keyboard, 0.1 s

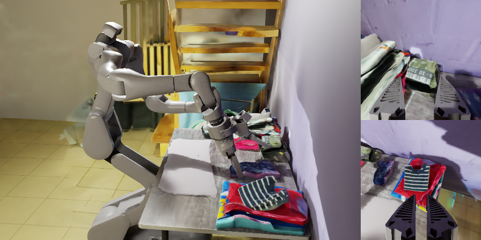R 223 684 1297, 38 91 15, 19 8 -98, 36. L 452 812 1882, 85 51 11, 12 1 -99, 119. Base. Camera 892, 0 34 94, 100 0 0

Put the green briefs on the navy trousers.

R> z2 L> d2 f2
